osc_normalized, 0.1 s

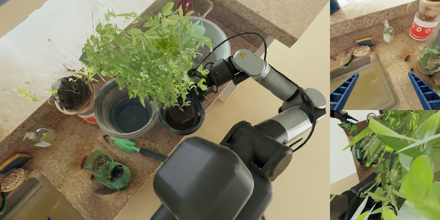R 283 -240 218, 34 85 -40, 88 -44 -17, 9. L 344 407 252, 75 -31 -58, -40 -91 -3, 101. Camera 132 4 1018, 19 -22 -96, -75 -66 0

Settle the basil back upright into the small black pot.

[-0.011, 0.027, -0.096, -0.012, 0.001, 0.008, 1.00, 0.000, 0.000, 0.000, 0.000, 0.000, 0.000, -1.00]
